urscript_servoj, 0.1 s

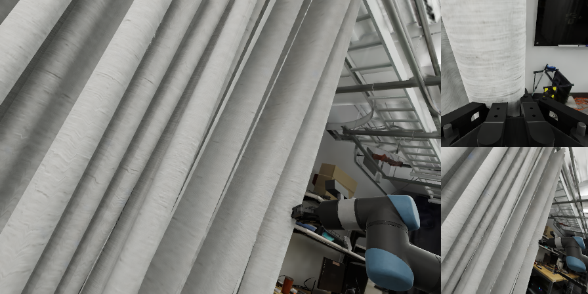R joints -237 -100 115 -167 -48 -19, 529 -270 515, 92 -19 -35, -21 -98 0, 7. Camera 236 458 471, 65 -73 20, -73 -55 40
servoj([-4.1389, -1.7511, 2.0030, -2.9084, -0.8425, -0.3346])
rq_move(234)

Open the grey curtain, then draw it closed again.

servoj([-4.0891, -1.7729, 2.0222, -2.9284, -0.8845, -0.3047])
rq_move(254)
